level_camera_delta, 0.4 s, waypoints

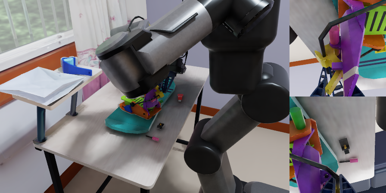R 82 470 876, -21 85 -48, 78 -14 -60, 5. L 50 435 857, 31 86 40, -79 0 61, 24. Camera 601, 0 50 87, 100 0 0

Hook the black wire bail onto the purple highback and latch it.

R500504498500500501495 L500500500500500500476
